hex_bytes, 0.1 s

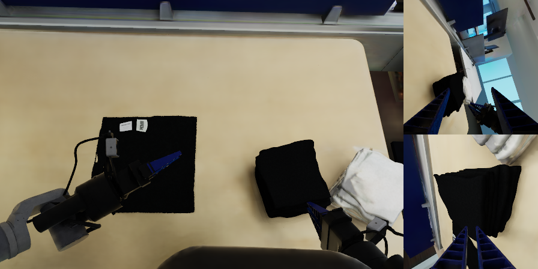R 271 755 145, -17 62 77, 14 79 -60, 16. L -61 670 249, 83 -1 55, 15 -96 -23, 71. Camera 889, 0 91 41, 100 0 0

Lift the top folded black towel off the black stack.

806801823800800800DA1800800800800800800506
